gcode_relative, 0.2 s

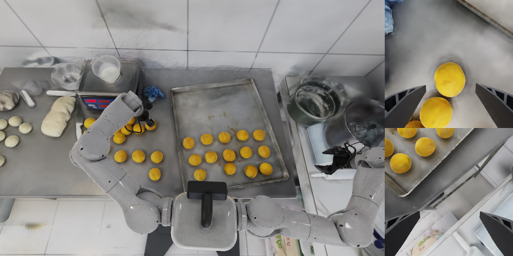R 284 -607 155, 27 34 -90, 79 -61 0, 89. L 493 323 85, 16 -14 -98, -68 -73 0, 83. Camera -14 49 1135, 41 1 -91, 5 -100 1

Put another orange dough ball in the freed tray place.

T1 G91 G1 X0.0 Y0.0 Z0.0 A0.0 B0.0 C0.0 S89.7
T2 G91 G1 X1.9 Y-2.1 Z-6.1 A0.0 B0.0 C0.0 S83.5
